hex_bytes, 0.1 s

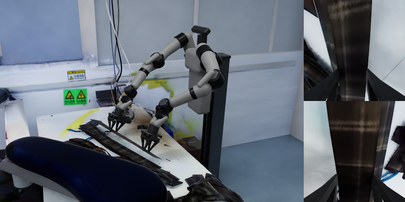R -229 767 1600, -31 91 -27, -68 -41 -60, 46. L -28 769 1369, -32 91 -26, 73 41 55, 37. Camera 837, 0 34 94, 100 0 0

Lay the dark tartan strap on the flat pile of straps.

7BE8668337B58077F5FDD83F7A58288497FC7F1FFF
